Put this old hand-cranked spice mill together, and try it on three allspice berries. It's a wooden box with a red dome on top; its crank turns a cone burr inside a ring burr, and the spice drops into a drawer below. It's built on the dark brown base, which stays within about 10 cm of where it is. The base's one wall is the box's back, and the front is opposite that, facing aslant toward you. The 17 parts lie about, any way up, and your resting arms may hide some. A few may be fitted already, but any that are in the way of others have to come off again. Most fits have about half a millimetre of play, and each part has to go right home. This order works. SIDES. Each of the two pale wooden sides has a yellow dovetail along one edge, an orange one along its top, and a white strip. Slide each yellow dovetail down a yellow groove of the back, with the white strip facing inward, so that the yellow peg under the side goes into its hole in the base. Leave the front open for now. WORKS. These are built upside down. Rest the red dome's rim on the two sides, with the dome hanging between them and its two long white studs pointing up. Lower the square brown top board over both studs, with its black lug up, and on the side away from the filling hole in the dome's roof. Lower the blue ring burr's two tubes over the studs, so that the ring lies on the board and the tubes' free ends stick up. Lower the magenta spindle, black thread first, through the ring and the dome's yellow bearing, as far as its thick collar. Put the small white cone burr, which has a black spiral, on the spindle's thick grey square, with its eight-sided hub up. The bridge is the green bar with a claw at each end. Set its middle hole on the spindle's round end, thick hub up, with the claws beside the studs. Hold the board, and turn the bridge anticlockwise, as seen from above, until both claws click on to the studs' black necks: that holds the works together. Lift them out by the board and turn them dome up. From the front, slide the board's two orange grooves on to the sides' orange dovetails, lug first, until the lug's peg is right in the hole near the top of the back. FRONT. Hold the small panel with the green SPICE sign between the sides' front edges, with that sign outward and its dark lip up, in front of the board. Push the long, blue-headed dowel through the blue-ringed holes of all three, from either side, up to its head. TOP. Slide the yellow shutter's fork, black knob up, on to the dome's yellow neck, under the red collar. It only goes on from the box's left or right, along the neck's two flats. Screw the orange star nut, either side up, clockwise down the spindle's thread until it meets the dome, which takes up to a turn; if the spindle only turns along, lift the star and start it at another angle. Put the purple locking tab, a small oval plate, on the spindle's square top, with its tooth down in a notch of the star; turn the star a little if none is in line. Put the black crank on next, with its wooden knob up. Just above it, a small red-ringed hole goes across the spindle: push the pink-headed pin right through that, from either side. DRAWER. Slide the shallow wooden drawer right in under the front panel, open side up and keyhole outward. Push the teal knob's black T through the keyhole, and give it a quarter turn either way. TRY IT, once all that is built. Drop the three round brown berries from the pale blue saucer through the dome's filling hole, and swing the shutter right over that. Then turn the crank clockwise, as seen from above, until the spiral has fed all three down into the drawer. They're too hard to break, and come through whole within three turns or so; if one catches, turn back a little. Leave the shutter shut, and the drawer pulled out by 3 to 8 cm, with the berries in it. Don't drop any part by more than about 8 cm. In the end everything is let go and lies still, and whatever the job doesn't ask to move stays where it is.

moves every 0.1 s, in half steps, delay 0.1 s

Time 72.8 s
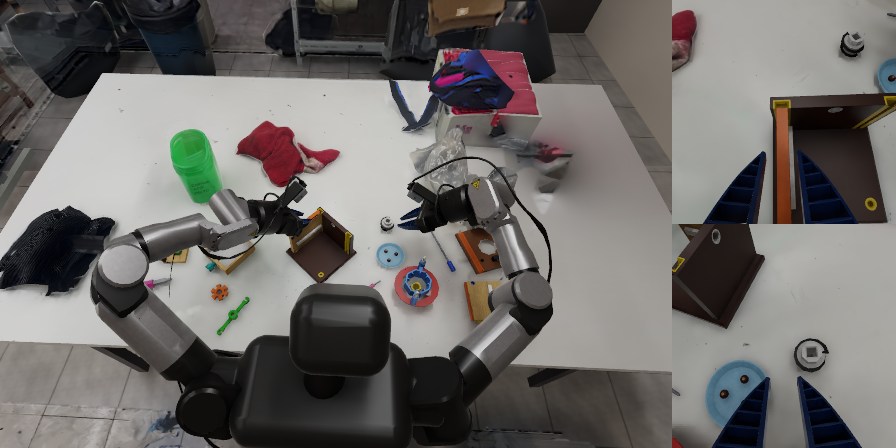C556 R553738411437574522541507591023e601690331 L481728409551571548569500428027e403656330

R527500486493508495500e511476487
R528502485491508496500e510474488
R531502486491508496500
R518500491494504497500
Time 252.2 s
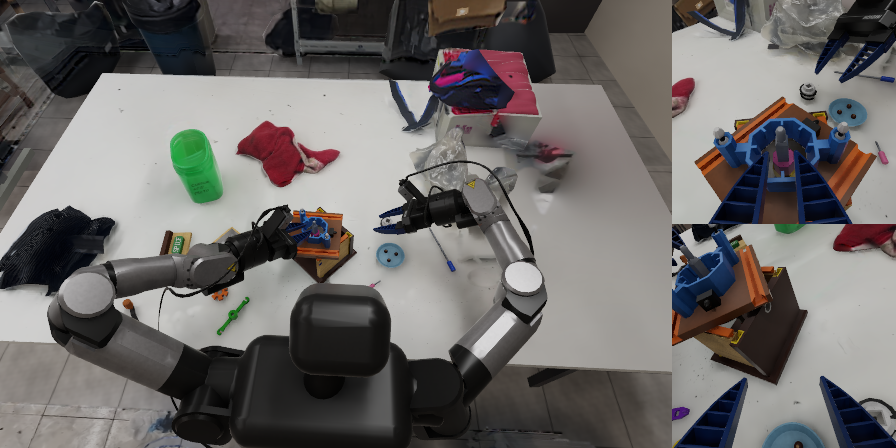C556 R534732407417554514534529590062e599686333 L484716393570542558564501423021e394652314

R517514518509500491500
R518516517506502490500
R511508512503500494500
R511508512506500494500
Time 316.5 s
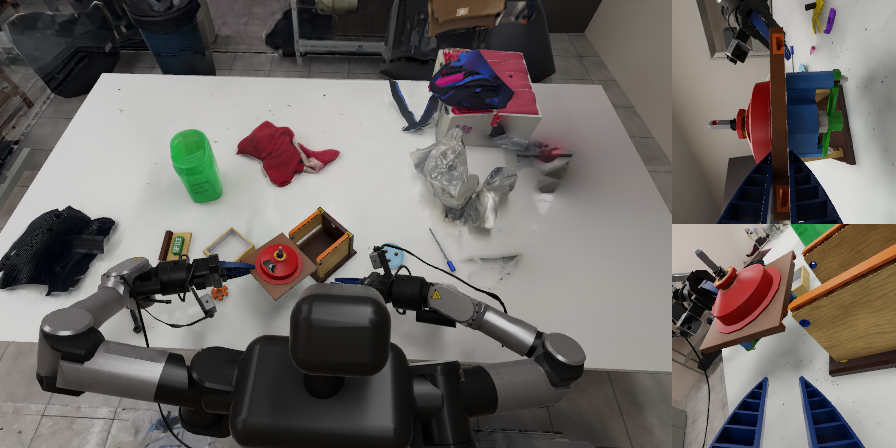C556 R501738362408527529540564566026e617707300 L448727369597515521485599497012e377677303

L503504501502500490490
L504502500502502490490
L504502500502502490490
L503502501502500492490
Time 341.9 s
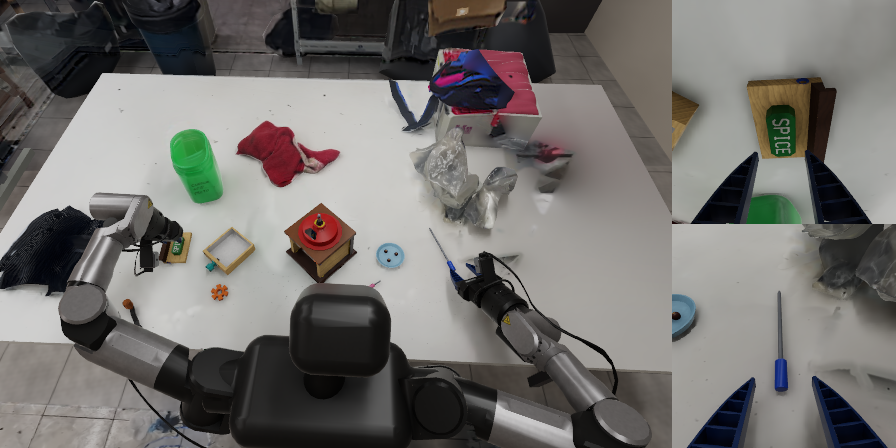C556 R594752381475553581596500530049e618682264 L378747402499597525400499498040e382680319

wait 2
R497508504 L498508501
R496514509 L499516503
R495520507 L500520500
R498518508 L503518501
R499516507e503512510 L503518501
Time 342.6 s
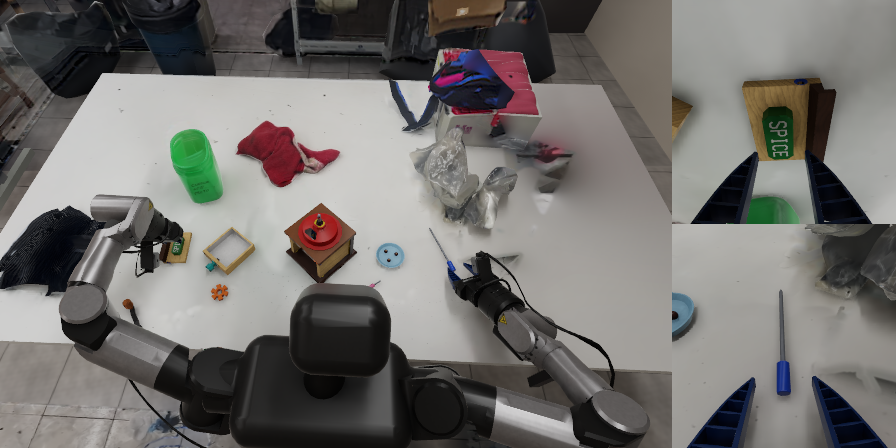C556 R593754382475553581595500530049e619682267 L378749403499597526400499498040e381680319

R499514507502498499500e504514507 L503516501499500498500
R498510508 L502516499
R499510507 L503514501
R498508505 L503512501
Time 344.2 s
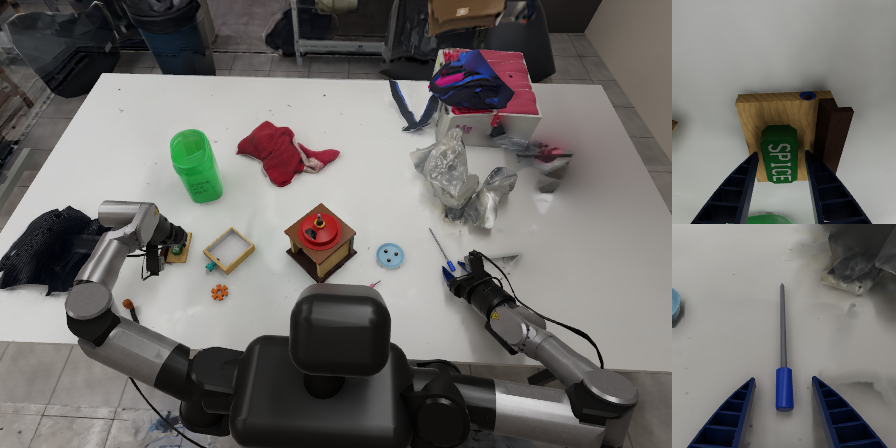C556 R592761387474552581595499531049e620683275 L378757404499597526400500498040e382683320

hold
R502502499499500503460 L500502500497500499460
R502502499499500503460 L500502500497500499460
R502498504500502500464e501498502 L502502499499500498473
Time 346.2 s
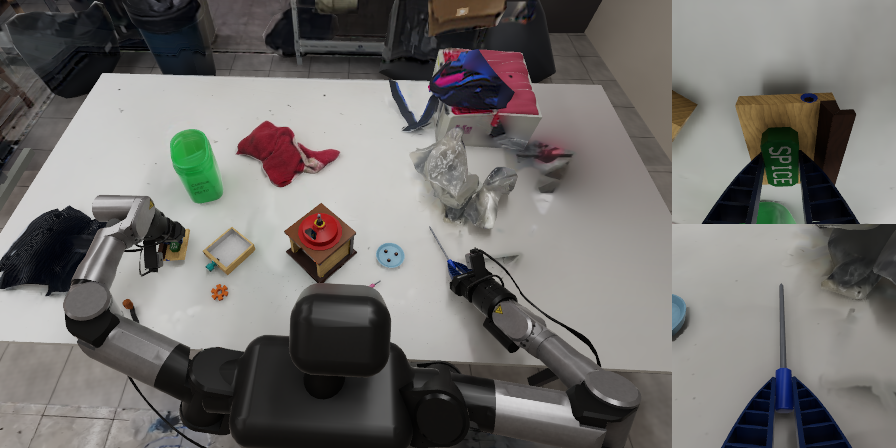C556 R591757387473552581595501531013e620682274 L379750403502597525400504492028e382681320

R490480494 L516466501508472480490
R488480495499498507490 L520472499507470478490
R482484491498498510490 L519474497507470478490
R482484491499498512490 L520478496506470477490
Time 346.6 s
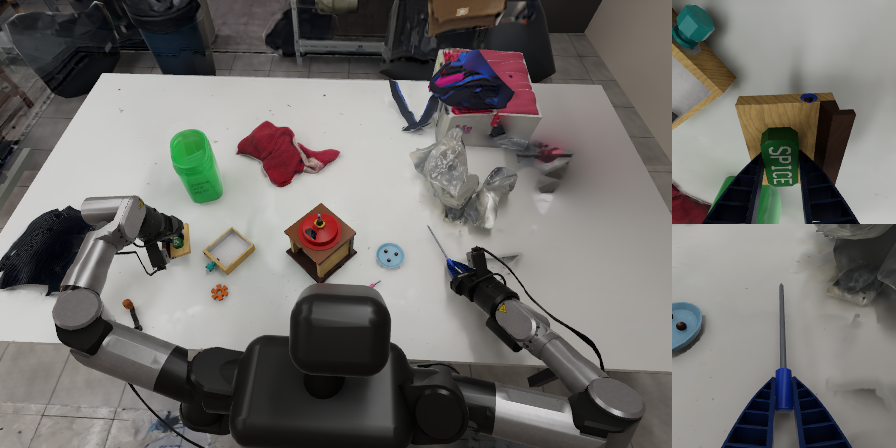C556 R589754385470552580595505532013e619682271 L383744402511595530406520472028e380679316

R480482492498498510490 L521478498506470477490
R489486497 L511484499502482487490
R487492493499498507490 L512484498502484487490
R481494490498496510490 L520482496503476480490
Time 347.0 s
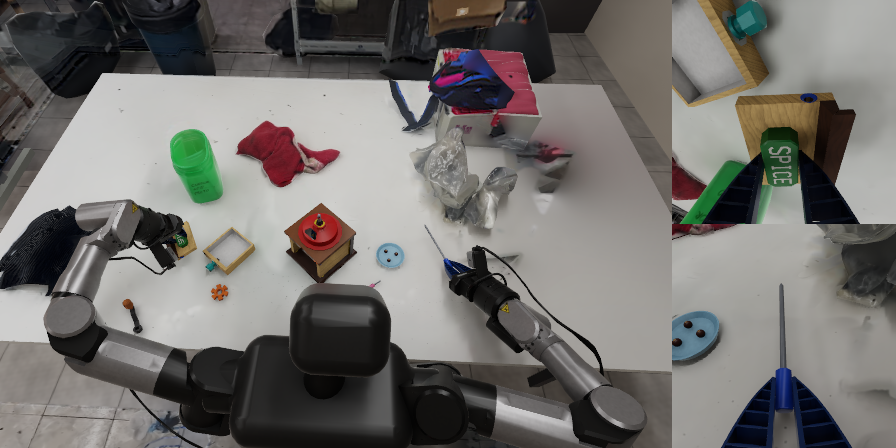C556 R586752384466551579594511533013e619684268 L387741401518592534416533456028e379677311

R486492494499498507490 L512486498502482487490
R486494494499498507490 L512488498500482487490
R478494489498498513490 L520484496501476481490
R485496492498498510490 L514486497501484486490
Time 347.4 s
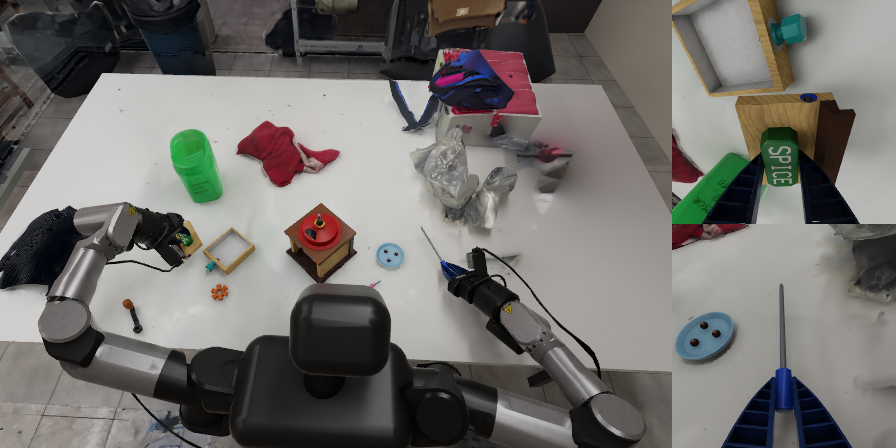C556 R583751382462550578592518534013e619686266 L391739401524590538428542444028e379675309

R485496492499498507490 L513490495500484487490
R479494491498498510490 L520488494499476480490
R482496491498498508490 L516490496500482487490
R483496493498496508490 L516490496500484487490
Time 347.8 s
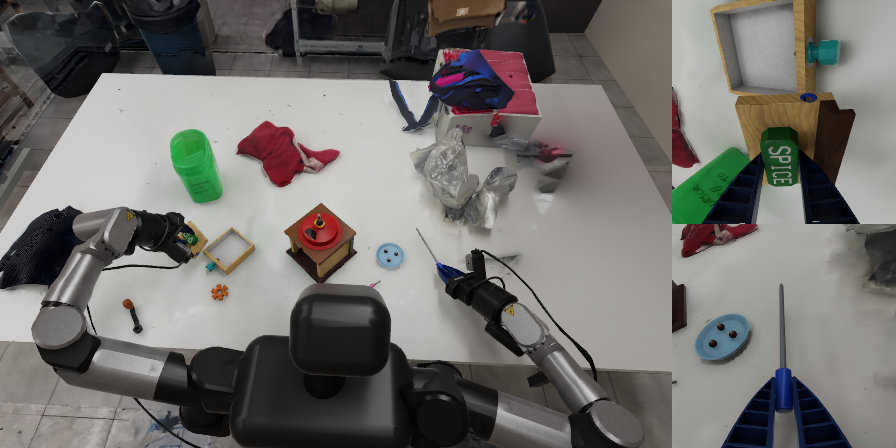C556 R580750380457549576591524535013e619689264 L395737399529587541442549435028e378674305

R479494491497496511490 L522488495499480480490
R485494492500498509490 L515490494499482485490
R485496492499498507490 L517492493499482485490
R480496488497498511490 L524490494499480480490
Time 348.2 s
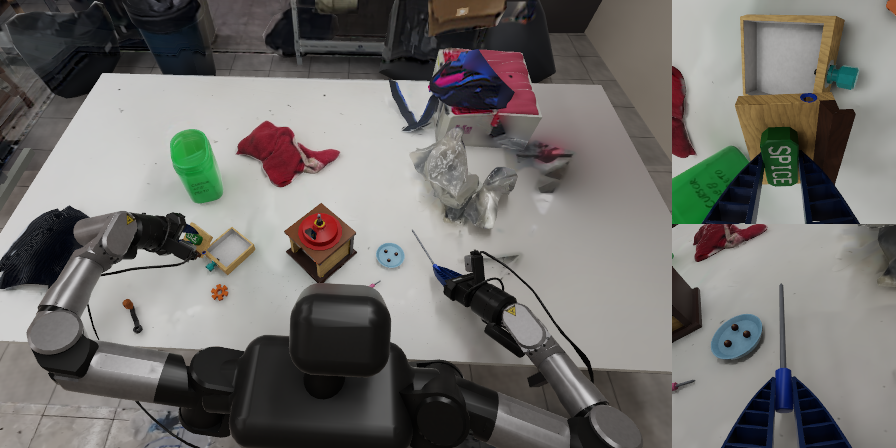C556 R576749378453547575588530537013e618691263 L399736398533584543457554428028e378673302

R482494491498498508490 L518492495498484483490
R482496491498498508490 L518492495496484484490
R478494489497496511490 L522490495494480480490
R482496491497496511490 L520492496496484484490
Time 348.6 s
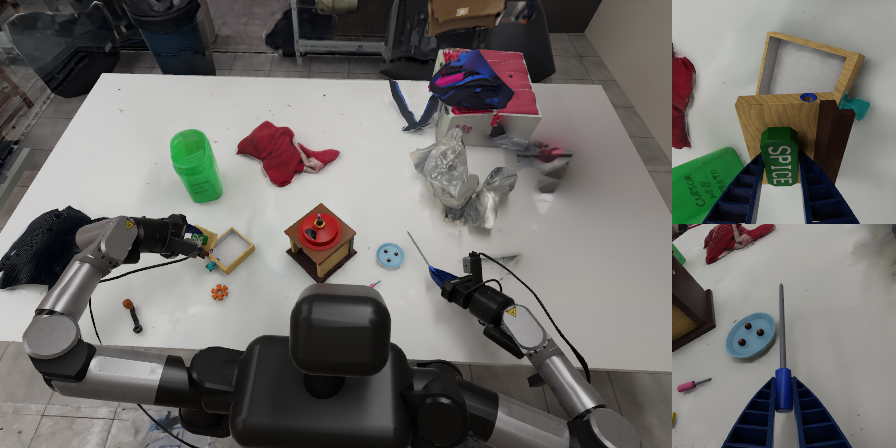C556 R573749376449546573585536537013e618692262 L404735397539580545475556421028e378671300

R485496492498498508490 L518494495496482484490
R484496491498498508490 L523492492497480481490
R481496490498498508490 L521492493496484484490
R482496491496498509490 L520494494495484482490
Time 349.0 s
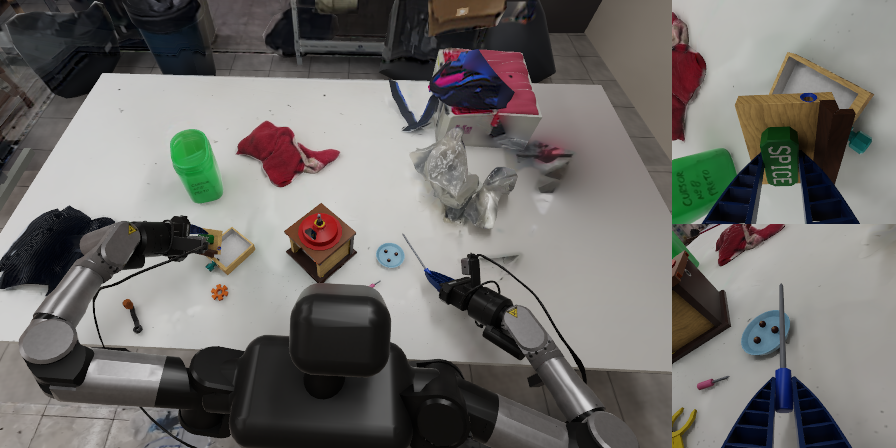C556 R569748374445544571582542538013e618694261 L408734395543577547492555417028e378670297

R479494491497496511490 L522492495494482480490
R482494491498496508490 L520494494496484484490
R486496491498498508490 L520494496496486484490
R485496492497498506490 L520496494494486485490
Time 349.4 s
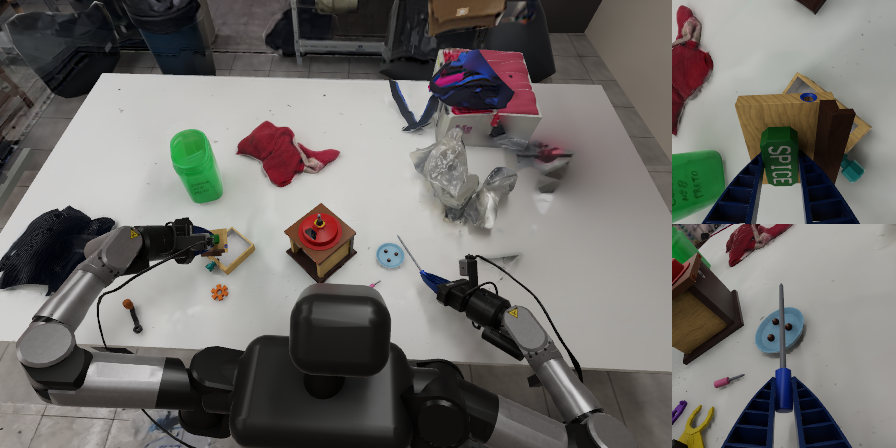C556 R566747372441542569579548539013e618695261 L413733394547573549509552415028e378669295

R485496492497498506490 L518494495495486487490e505486493
R485496492498498505490 L513494495498488488490e505486493
R487498493498498505490 L512494496496490488490
R487498493497498506490 L512496498496492488490
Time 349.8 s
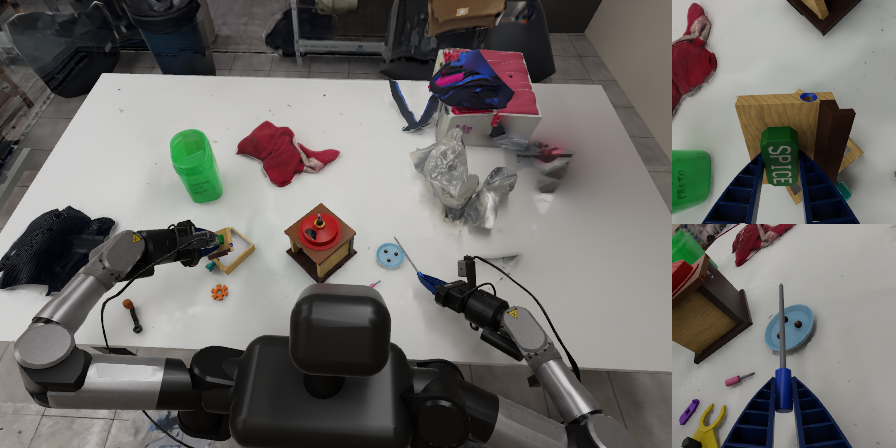C556 R563747371438541567576552539013e617696261 L417733393550570551521547414028e379667293

R491496496498498505490 L512496498497492490490
R491496496498498505490 L510496497498492492490
R492498498 L508494498498492492490
R494498497 L506496499496494493490
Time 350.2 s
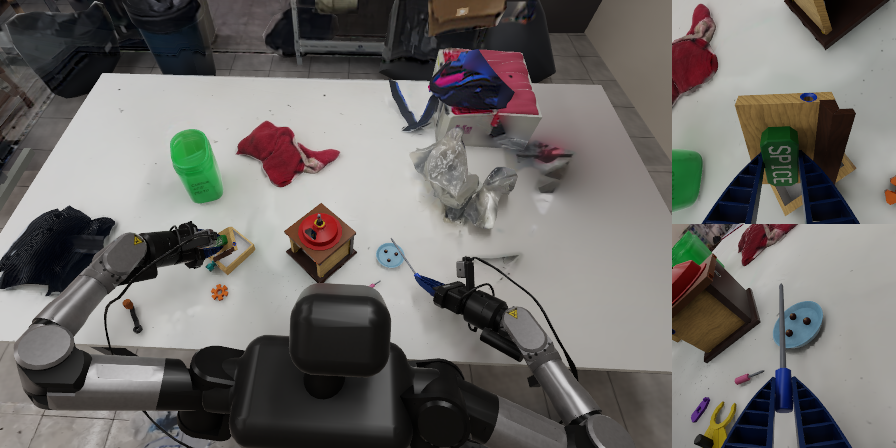C556 R561746370436540566574555539013e617696261 L419733392552568551528543414028e379667293

R494498497499500503490 L504496500497496495490
R494498497 L507496501499496494490
R495498498497500504490 L509496500499494494490
R494498497 L508496498499494494490
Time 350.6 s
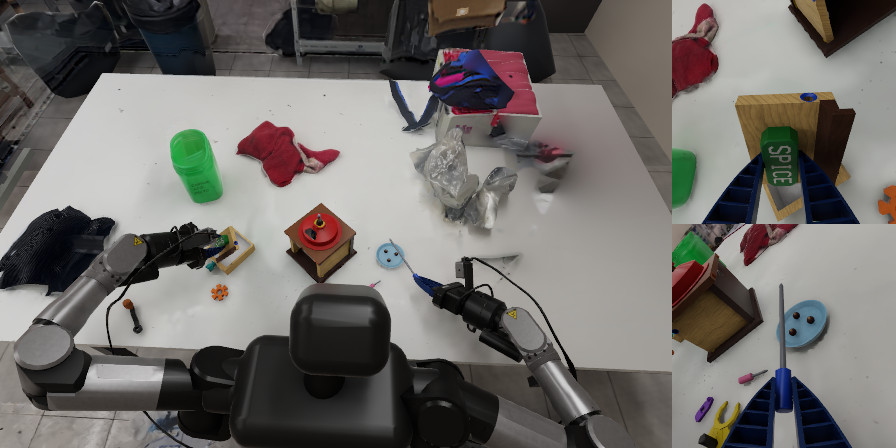C556 R560746369435540565573556538013e617697260 L421733392554567552534540414028e379667292

R494500497497498504490 L506494499499494494490
R493500495 L506496499497494495490
R494498497499498503490 L507496501497494495490
R494498497 L507494501499496494490
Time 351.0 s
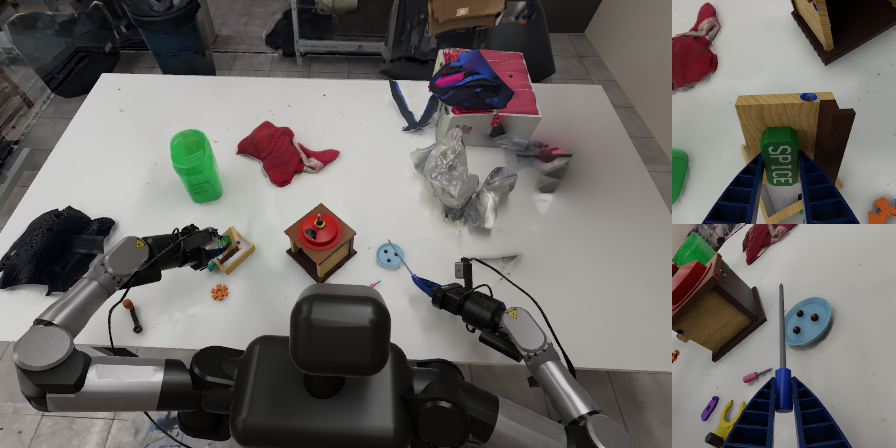C556 R559746368434539564572558538013e617697261 L423733391554566552539536415028e379666292

R494498497500500504490 L507494501499496494490
R494498497498500505490 L506496499499494494490
R495498498 L504494500500496496490
R496498500 L500496500
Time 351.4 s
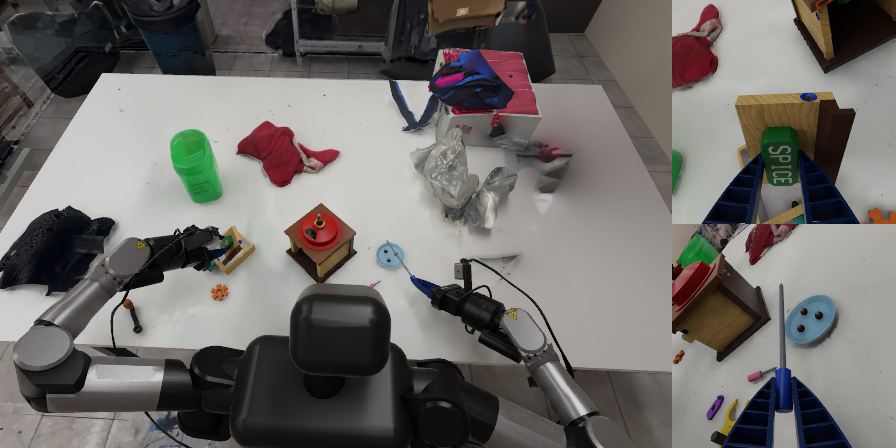C556 R558746367433538564570560538013e617697260 L424733391556564553542533415028e379666292

L499494503
L499494503
L499494503
L499494503
L498496501
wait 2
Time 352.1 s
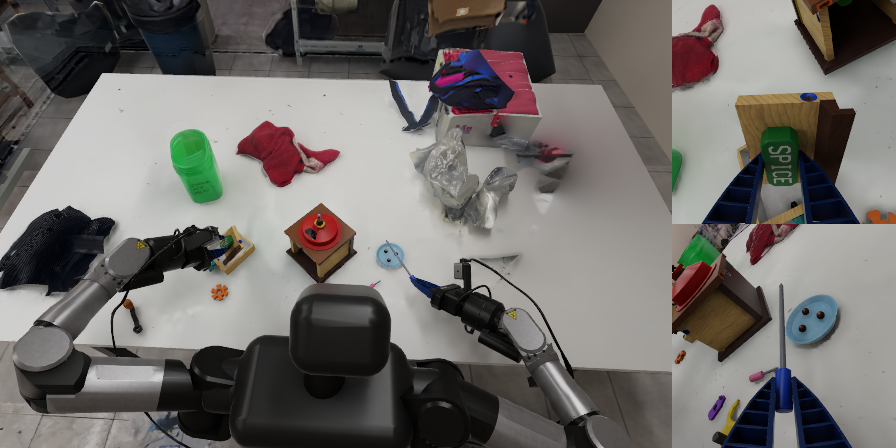C556 R558746367433538563570561538013e617697260 L424732391556564553543532416028e379666291

hold
R493498495499498503490 L512498498495494491490
R485496490497496506490 L522498495491486482490
R484496491495496507490 L525500491490486481490
R484498491495498507490 L524504490490488481490
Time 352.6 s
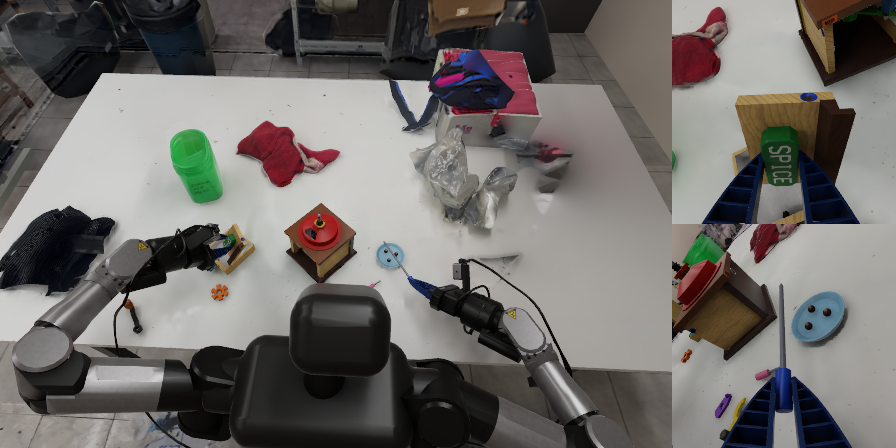C556 R556745366431537562568563538013e617698261 L427731390558561554550526417028e379666291

R481498490496496509490 L527502490489486479490
R483498489496496509490 L523502492490488481490
R485496490497498506490 L523500492490488481490
R483496489495496507490 L527502490489486479490
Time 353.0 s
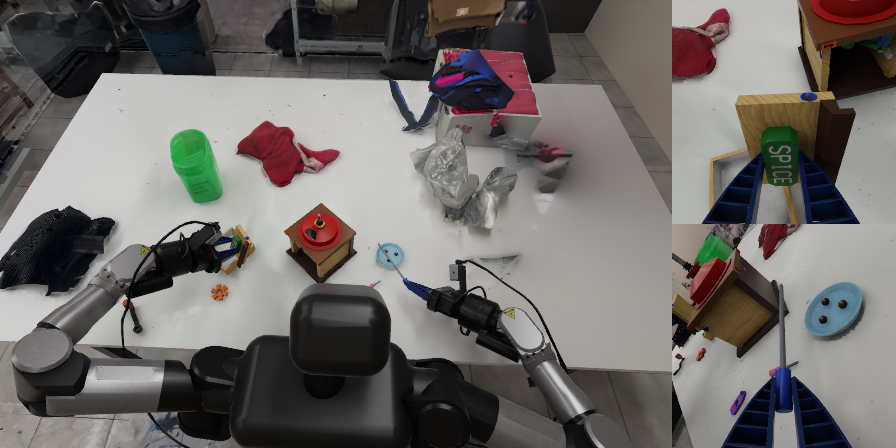C556 R552744365427535559563568537013e617698261 L432731389561557555559514420028e379666290

R483496489495496507490 L525502491490490481490
R484498491495498507490 L523502492489490479490
R483498489495496507490 L528502492488488477490
R483498489497496506490 L527504490488490482490
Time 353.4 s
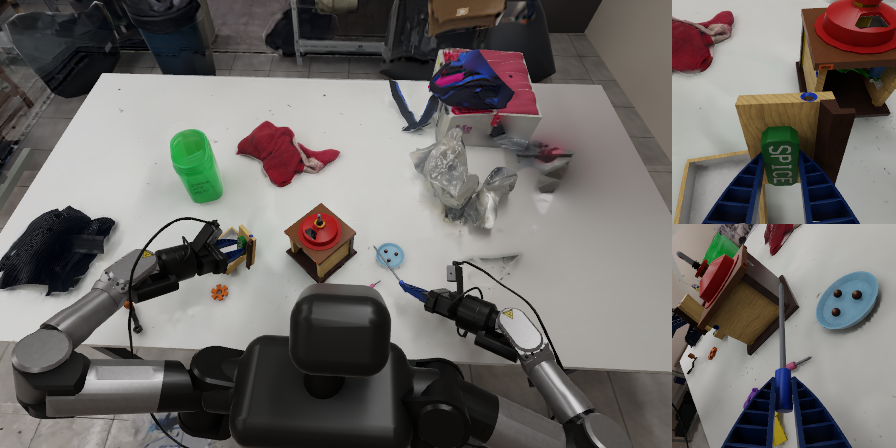C556 R549744362424533556558573536013e617699261 L437731387565551557568496426028e379666290

R484496491495496507490 L527504490488492482490
R483496489494496510490 L527502490488490477490
R485496490497496506490 L525504491489492479490
R484498491497498506490 L525504491487490480490
